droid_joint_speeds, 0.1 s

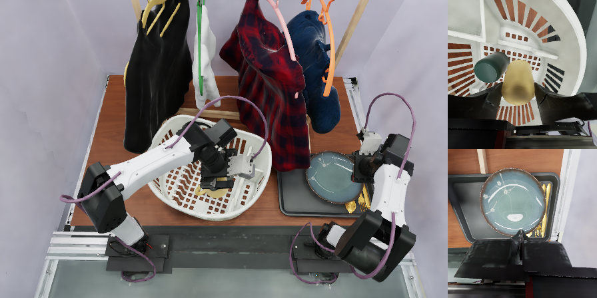R joints -32 67 48 -46 -14 -29, 217 -412 122, 47 -2 -88, -2 -100 1, 0. L joints -49 91 78 -61 16 44, 189 47 156, -5 -38 -93, -100 10 1, 71. Camera -151 30 965, 48 0 -88, 1 -100 1

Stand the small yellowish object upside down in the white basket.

[-0.11, 0.71, 0.31, 0.25, 0.05, -0.01, 1.00, -0.15, 0.02, -0.43, 0.43, -0.15, -0.06, 0.65]
